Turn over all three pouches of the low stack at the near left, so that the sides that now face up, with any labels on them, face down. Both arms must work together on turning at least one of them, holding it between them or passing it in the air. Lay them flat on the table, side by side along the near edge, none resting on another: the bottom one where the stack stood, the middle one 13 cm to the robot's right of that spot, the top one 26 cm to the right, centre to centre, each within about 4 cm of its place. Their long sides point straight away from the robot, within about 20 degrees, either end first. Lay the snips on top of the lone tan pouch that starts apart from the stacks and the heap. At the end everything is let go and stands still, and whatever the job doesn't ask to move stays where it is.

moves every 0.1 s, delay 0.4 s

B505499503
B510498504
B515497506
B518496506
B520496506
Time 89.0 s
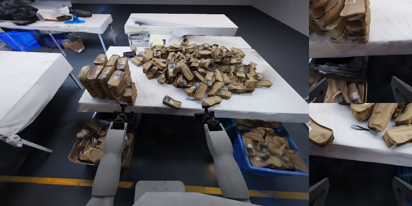C554 R592685364509562578599486500090e581654213 L444684367493561579599514498089e451654215 E500553

B520496507
B520496507
B520496507
B520495506
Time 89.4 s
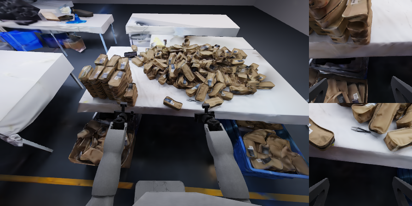C553 R591683361509562578599486500090e580652210 L444682365493561579599514498089e450652213 E500553

B520495506
B520495506
B520495507
B520496507
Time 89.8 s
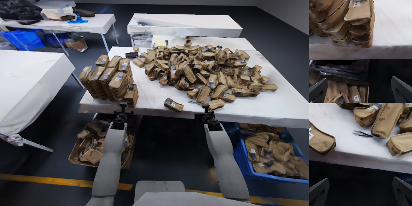C553 R589682367509562578599486500090e579651216 L442681370493561579599514499089e449651218 E500553

B520496507
B520496506
B520495506
B520495506
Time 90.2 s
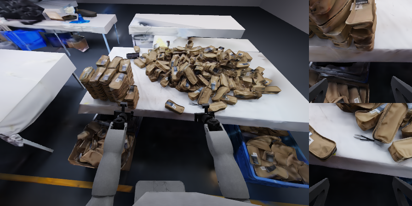C554 R591684361509562578599486500090e580654211 L443684365493561579599514498089e450654213 E500553

B520495506
B520495507
B520495507
B519495507
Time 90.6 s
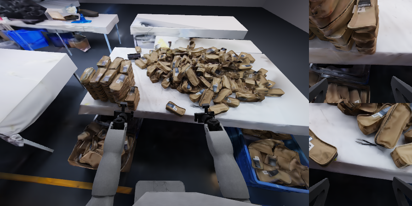C553 R592684360508562578599486501090e582653209 L445683362492561579599514499089e453653211 E500553

B519495507
B519496506
B520496506
B520496506
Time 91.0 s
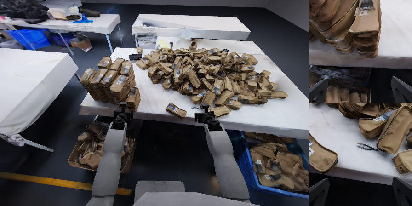C554 R592681359509562578599486500090e581650208 L445680363493561579599514498089e451651211 E500553

B520495506
B520495507
B520495507
B520495507
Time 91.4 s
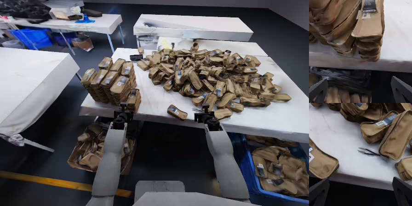C554 R592685359509562578599486500090e581654208 L445684362493561579599514498089e452654210 E500553

B520495507
B520495506
B520495506
B520496506
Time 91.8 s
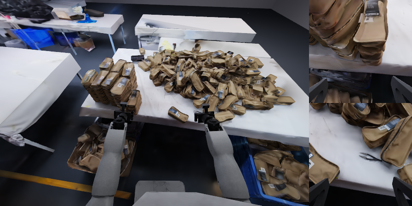C553 R594681359508562578599486501090e585650209 L447680361492561579599514499089e455650210 E500553

B520496506
B520496507
B520495507
B520495507
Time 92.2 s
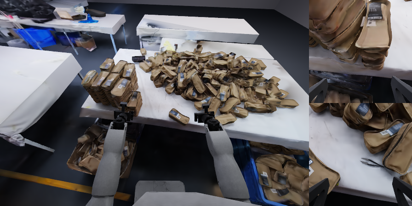C553 R587682360508562578599486501090e578651209 L440681362492561579599514499089e448651210 E500553

B519495506
B519495506
B519495506
B520495507
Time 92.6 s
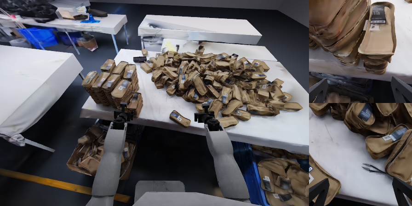C553 R594687361509562578599486501090e584656210 L447687364493561579599514499089e454657212 E500553

B520495507
B520495507
B520496507
B520496506
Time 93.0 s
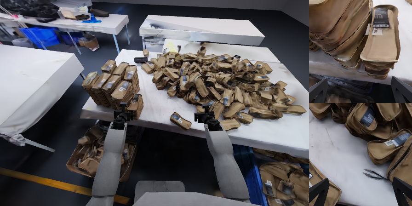C553 R590682364508562578599486501090e581651213 L443681365492561579599514500089e451651214 E500553

B520496506
B520495506
B515496504
B510497503
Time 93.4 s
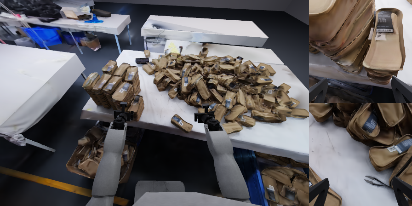C554 R589680360508562578599486501090e579649210 L442679363492561579599514499089e449649211 E500553

B505498501
hold
hold
hold
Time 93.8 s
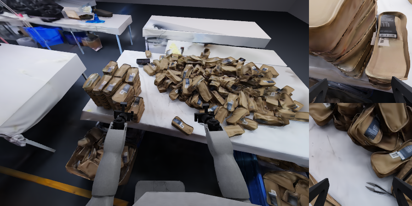C553 R595685364509562578599486500090e584654213 L447685367493561579599514498089e454655215 E500553

R504506500496494498500 L502502499502501499500
R508511499492489496500 L504504497503503498500
R518514499489486493492 L505507494504504496500
R527511502489487491492 L504510492505505496500
R523512502489485492491 L505511492505505496500
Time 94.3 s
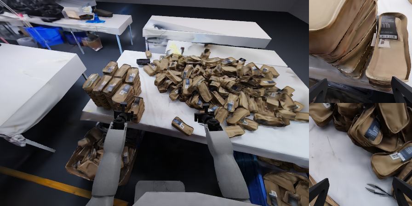C553 R594686363507562578599486502090e586654213 L447684367493560580599514498089e454655214 E500553

R520512502489485493495 L504511491504504496500
R522513501489485492492 L504510492505505496500
R523512502489485492495 L505509493506505496500
R524510503489485492493 L504511493505504497500
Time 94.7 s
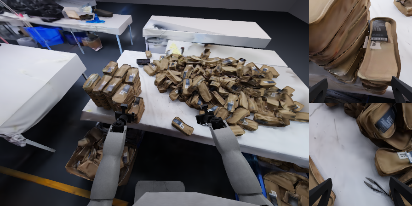C553 R596692362497573568595482524080e602650217 L451686366501554584599509493089e453654211 E500553

R524509505490486492500 L505511493505504497500
R523508506490486493493 L506512494506504496500
R522508505490485493495 L506513495507503497500
R522508506490485493492 L507515495507502497500
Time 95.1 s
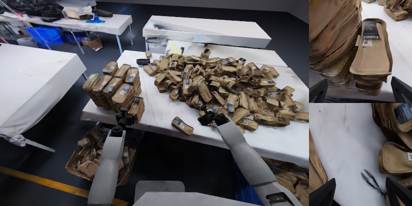C553 R600699361489584552585481549070e620642225 L453689363510547588599504487089e451654207 E500553

R522507507491485493495 L508516496507502497500
R521507507491486493493 L510516497507502498500
R519507507491486494500 L511516498507501498500
R513502507495492496500 L508510499505501498500
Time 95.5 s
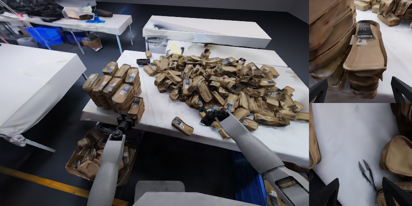C553 R605706360486593534570484570060e631633236 L455692362516537592598501483089e451654205 E500553

R512501507496494497495 L506509500503501499500
R509504503494492497495 L506506500504500499500
R509508501494492496500 L505505501504500499500
R507503505497494497500 L506506500503500499500
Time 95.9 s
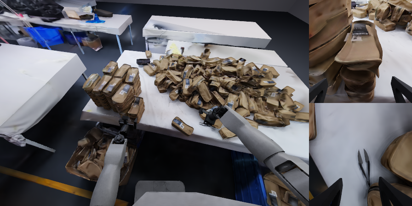C553 R612711360489598518553491584051e635626247 L457698361518527594598500481089e453654204 E500553

R504502505497494498500 L505505501503500499500
R503503503496494498500 L504503502
R504504502496494498500 L504503502502501500500
R504504502496494498500 L504503501503501500500
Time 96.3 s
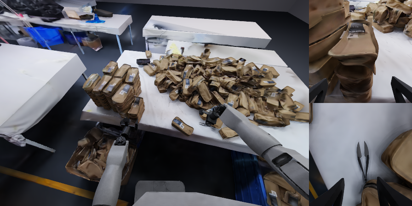C553 R615713360492599510544495590046e635624253 L459701360519522596598500480089e454654205 E500553

R503501503498497499500 L502503501
R501499503 L502502500
L502499501
L502499501
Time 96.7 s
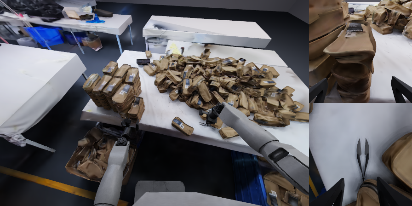C553 R617715360494600503536499593046e633623257 L460702360520519596598500480089e455654206 E500553

L502499501
L502498501
L502499501
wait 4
R500515502 L502500509
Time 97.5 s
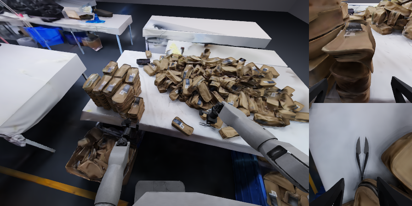C553 R617715361495600502534500594046e632622259 L461703360520518596598500480089e455655206 E500553

R501530503 L503501519
R499532502 L504499522
R494528500 L504496526
R495527501 L504499527
R498519501 L504502527
R499510501 L505500526
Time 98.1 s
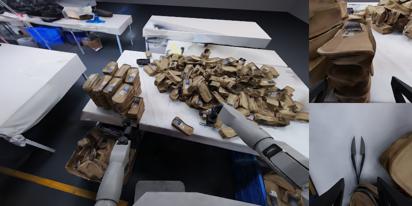C553 R619722362495600502534500594046e629624261 L462704364520518596598500480089e456655210 E500553

R500506501 L504499522
R502505502 L503500519
R502503501500500500460 L501500511500499499460
R501501500500500500460 L500501504500499499460
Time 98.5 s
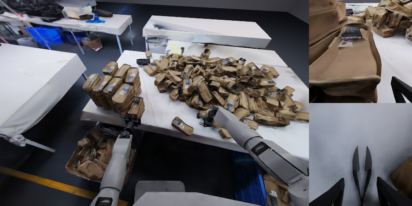C553 R617731361494600501534501594046e622627264 L464703374520518596598500479089e457655220 E500553

R499500501500500500470 L499501500500499500460
R500501500500500499488 L499501499500499500460
R500503498 L498501499500499500460
R500502498 L499501499500500500460
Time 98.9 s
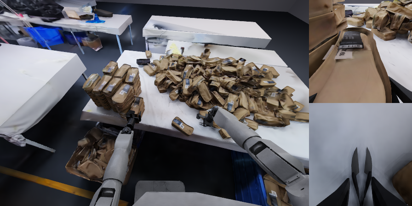C553 R617732361494600501534501594022e620627265 L465703381520518596598500479068e458654226 E500553

hold
R495492500 L500492498
R490484501 L501483497
R486473501 L506481494500501497490
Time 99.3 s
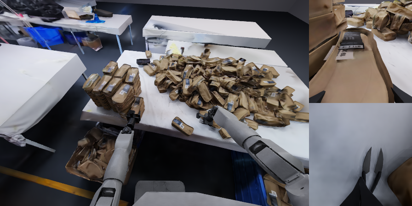C553 R617732362494600502534500594000e620627265 L465703381520517596598500480062e459654226 E500553

R489467500 L510483493499502495490
R494470499 L510488493498502495490
R489475498500501500500 L511494492498502494490
R479477495500502500500 L512497492498502493490
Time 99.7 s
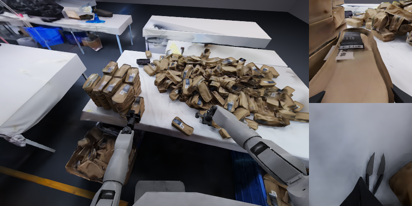C553 R613729362494600501534501594000e622627264 L466699380520518596598499479062e459654224 E500553

R476480495 L512498493498502494490
R469489495500502501500 L513498493499503494490
R467496495500504500500 L513497493499503493490
R464501494500504500500 L511497493498502494490
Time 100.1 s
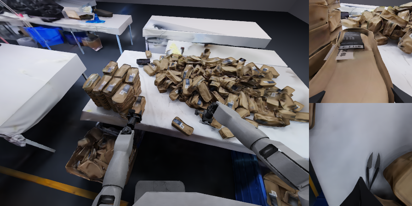C553 R609717362495600502535500594000e628625261 L470695377524518595597491477062e460655220 E500553

R459502493500503501500 L512498493498502494490
R458501494500503501500 L513497493498503493490
R461500494500503500500 L513497493498503493490
R462499495500504500500 L512497493499502494490
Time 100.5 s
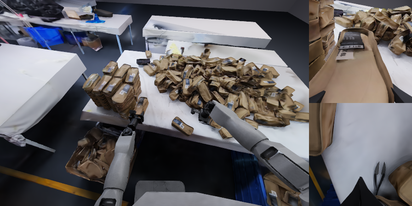C553 R598713360495600502539500592000e628626259 L475695374529518594595482474062e462655218 E500553

R464499496500503500500 L511497494499502494490
R468500496500503500500e481513497 L510498495498502494490e496500496
R475500497e483512495 L507498496499502496490e493500497
R478501495500502501500 L504498497500502498490
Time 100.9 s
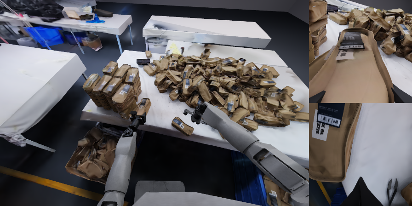C553 R583713358495600502544501590000e622630259 L480694371533518593592473472062e463655216 E500553

R482501495 L502498498
R487501497 L503498498499501498490
R490500499500501500500 L503498498
R492499500e489507496 L503498499
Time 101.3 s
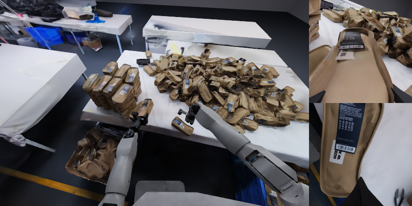C553 R572713357495600503547500588000e616634258 L484694369537517591589466470062e463655214 E500553

R491499499500502500500e488509495 L502498499500501499490
R487501497 L503499499
R487501495 L504498499500501498490
R492500498 L503498499e494500499
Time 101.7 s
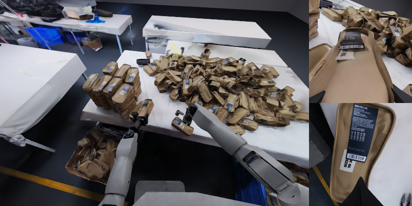C553 R568713356495600502548500588000e613635258 L484694368538517591589464470062e463655214 E500553

R497499500e493505496 L502499499e493500500
Re494504496
R497500499 L498499501
R496501498 L498498501
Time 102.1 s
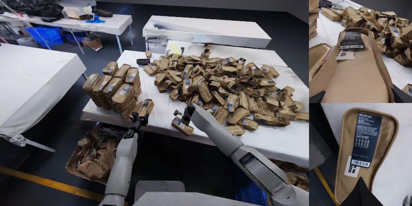C553 R564713355495600502549501587000e610637257 L485693368538516591588463470062e463655213 E500553

R498500499
hold
hold
hold
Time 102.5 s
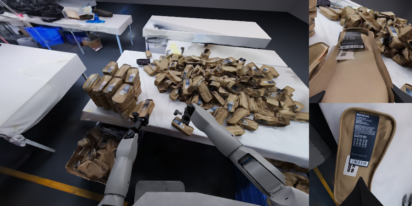C553 R565713355496600502550500587000e609638256 L486693367539516591587462469062e462655213 E500553

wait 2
R514500503503501497500
R530499505506503493500
R531500504506503493500
R536502502505503493500e505505485
R537501503506503492500e502506484
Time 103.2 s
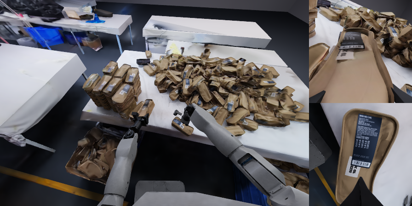C553 R564713355495600503550500587000e609638256 L485693368539516591587462469062e462655213 E500553

R533503501506502492500
R530504500506502492500
R536501503506503492500
R538499504506503492500e499506485
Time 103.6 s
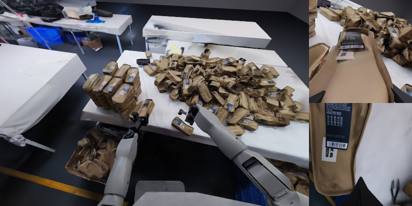C553 R578712358506599512553487584000e612639252 L485693368539516591587462469062e462655213 E500553

R541499504506503491500e495508484
R535502502507503492500
R525507499505501494500
R529509501505502494500
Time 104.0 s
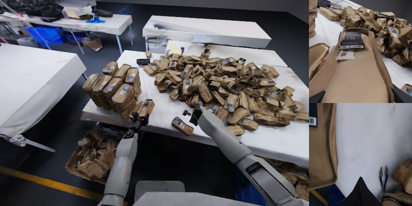C553 R590712360516597520554474580000e613640247 L485693368539516591587462469062e462655213 E500553

R535508506505502493500e488508493
R529506505503502495500e484508494
R516513502502501498500
R505519501
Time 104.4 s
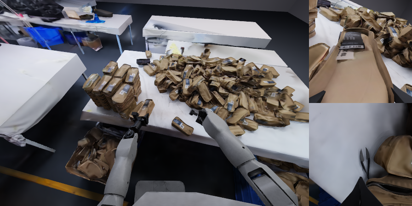C553 R604712361528592528553461575000e612642242 L485693368539516591587462469062e462655213 E500553

R508519502500500499500
R509510501e485505502
R508506503e484505502
R503507504
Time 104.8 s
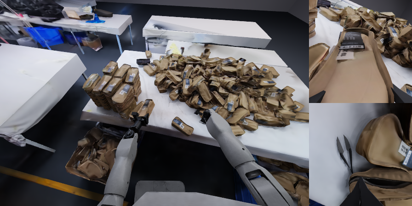C553 R616714365534588533552453572000e608644241 L485693368539516591587462469062e462655213 E500553

R498511502
R502509502
R505507503e489502504
R505505504e487503504
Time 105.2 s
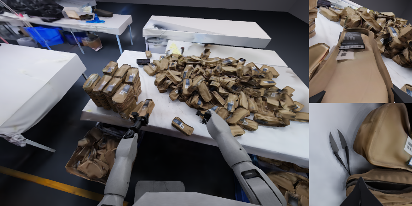C553 R621717365536587533552452571000e604645241 L485693368539516591587462469062e462655213 E500553

R502506503
R497506502
R499503501
hold
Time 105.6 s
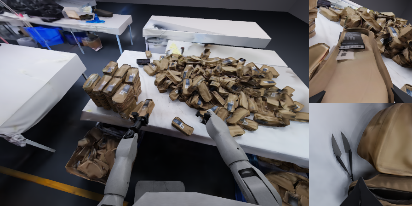C553 R622721366536588532552453571000e601646243 L485693368539516591587462469062e462655213 E500553

R500499502
hold
hold
hold
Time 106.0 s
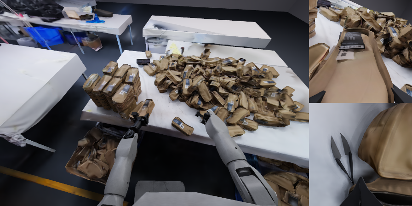C553 R622723366535588532552453572000e599646244 L485693368539516591587462469062e462655213 E500553

hold
R503509502
R506517505500500501500
R504519504
R501515504
R499510502
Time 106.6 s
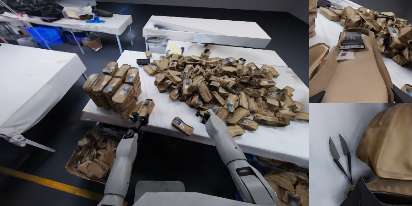C553 R622723367535588533551453571000e599646244 L485693368539516591587462469062e462655213 E500553

R498507502
R498507500
R499508499
R499505500e492501502
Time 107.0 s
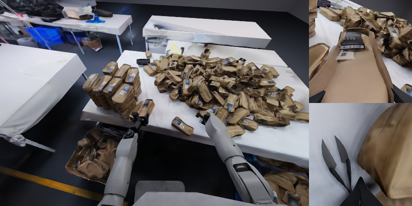C553 R624730368535588532552453572000e597646248 L485693368539516591587462469062e462655213 E500553

R499502500e493501501
R491500494501499502500
R486501488502498504500
R485502483503497505500
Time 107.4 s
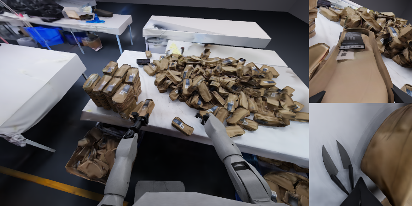C553 R624732368535588532552453572000e595646249 L485693368539516591587462469062e462655213 E500553

R487506478502498505500
R488505478501498504500
R487503481502497504500
R487503482502497505500
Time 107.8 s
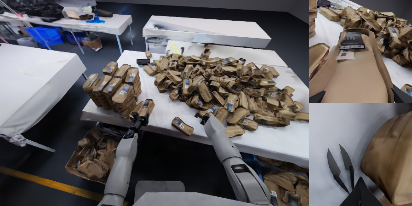C553 R621730368532588536552452571000e594647246 L485693368539516591587462469062e462655213 E500553

R489502481502498504500
R494490487499498505514
R498478494497497506507
R504475500495496508513
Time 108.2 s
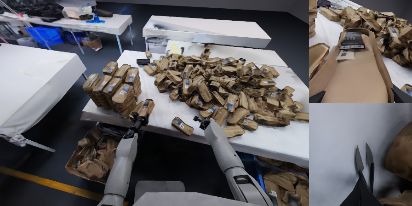C553 R616732361525588540552453571000e594650236 L485693368539516591587462469062e462655213 E500553

R508477503494495510507
R506483500492495512517
R505486498491495512512
R503486498491494513517
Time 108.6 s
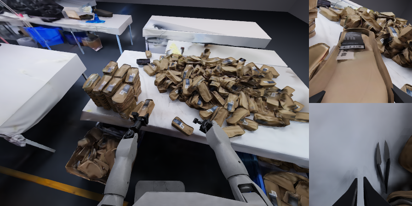C553 R612729355515592537553461575009e597650230 L485693368539516591587462469062e462655213 E500553

R503486499491494513512
R505486500492495511516
R505487500492495511510
R502495501495497507507
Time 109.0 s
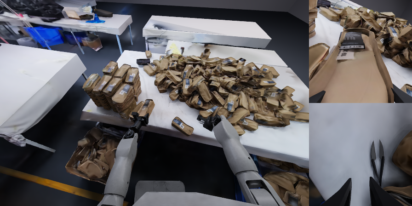C553 R612722354495596527552480583028e604647234 L485693368539516591587462469061e462655213 E500553

R502503502
R499507501
R495510498499500501500
R495509499
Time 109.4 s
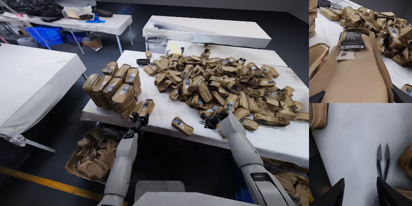C553 R613718353477596514547498588046e609644240 L485693368539516591587462469061e462655213 E500553

R496507500499499502500
R498503502
R499500502
hold
